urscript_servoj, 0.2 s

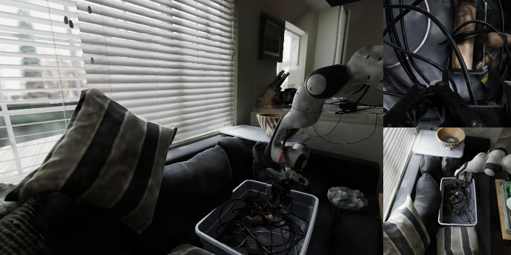R joints -25 66 -4 -100 71 152 34, 491 -242 -230, 24 31 -92, 79 -62 -1, 53. Camera 211 690 392, 66 -72 -21, -74 -67 -3
servoj([-0.4416, 1.1442, -0.0766, -1.7463, 1.2338, 2.6463, 0.5912])
rq_move(101)

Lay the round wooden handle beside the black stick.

servoj([-0.4413, 1.1423, -0.0749, -1.7422, 1.2348, 2.6483, 0.5880])
rq_move(102)
